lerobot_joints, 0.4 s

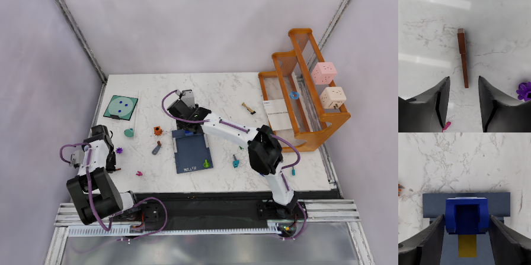R joints 53 124 107 -37 32 34, 370 83 123, 72 11 -69, 15 -99 -1, 50. L joints 23 74 43 -51 -26 -78, 181 427 52, -7 45 -89, 98 21 2, 33. Camera -167 28 953, 50 0 -87, -1 -100 -1
{"right_j1.pos": 53.3, "right_j2.pos": 123.7, "right_j3.pos": 107.3, "right_j4.pos": -37.2, "right_j5.pos": 31.9, "right_j6.pos": 34.3, "right_grip.pos": 58, "left_j1.pos": 22.6, "left_j2.pos": 74.5, "left_j3.pos": 43.2, "left_j4.pos": -51.3, "left_j5.pos": -26.5, "left_j6.pos": -77.9, "left_grip.pos": 39}

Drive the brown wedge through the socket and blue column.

{"right_j1.pos": 53.1, "right_j2.pos": 123.9, "right_j3.pos": 107.3, "right_j4.pos": -37.2, "right_j5.pos": 31.9, "right_j6.pos": 34.3, "right_grip.pos": 59, "left_j1.pos": 21.5, "left_j2.pos": 76.3, "left_j3.pos": 43.1, "left_j4.pos": -51.1, "left_j5.pos": -29.9, "left_j6.pos": -79.4, "left_grip.pos": 38}
